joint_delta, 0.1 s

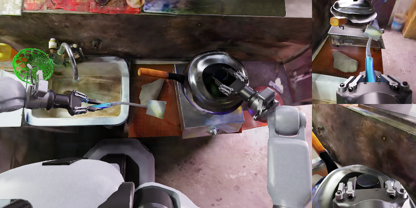R joints -133 21 91 93 51 3 -51, 423 -495 401, 73 46 -50, 63 -74 23, 55. L joints -26 -25 80 -126 -70 22 21, 297 -21 361, -2 -80 -61, -98 -11 18, 20. Camera 151 -194 1113, 20 -6 -98, -2 -100 6

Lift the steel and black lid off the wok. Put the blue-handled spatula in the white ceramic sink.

R497491467489502527518481 L501564520500543476551480
